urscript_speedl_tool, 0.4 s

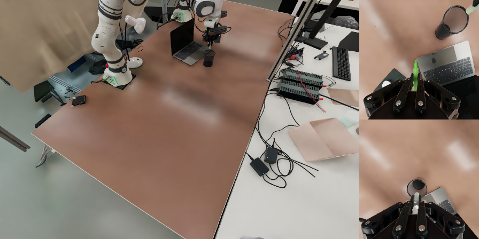R 215 701 1150, 3 100 7, -94 5 -33, 16. L 249 727 1379, -1 100 -5, -87 -3 -50, 14. Camera 878, -1 83 56, 100 2 0

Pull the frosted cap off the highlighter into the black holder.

speedl(in_tool([-0.002, -0.015, 0.014, -0.04, 0.11, -0.07]), a=5) # right
rq_move(255) # right
speedl(in_tool([-0.013, -0.023, 0.002, 0.03, -0.07, -0.09]), a=5) # left
rq_move(254) # left
